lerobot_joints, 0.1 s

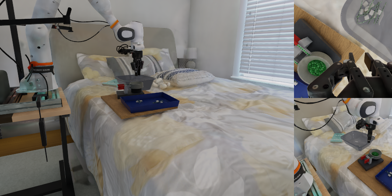R joints 3 25 -5 -118 6 144 45, 596 -11 162, 2 4 -100, 79 62 4, 29. Camera 164 -1309 344, 35 90 -25, 93 -36 0
{"j1.pos": 3.1, "j2.pos": 24.6, "j3.pos": -4.9, "j4.pos": -118.4, "j5.pos": 5.9, "j6.pos": 143.8, "j7.pos": 45.3, "grip.pos": 33}

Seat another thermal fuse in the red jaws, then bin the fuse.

{"j1.pos": -4.2, "j2.pos": 23.5, "j3.pos": -2.1, "j4.pos": -120.0, "j5.pos": 10.3, "j6.pos": 143.8, "j7.pos": 29.5, "grip.pos": 32}
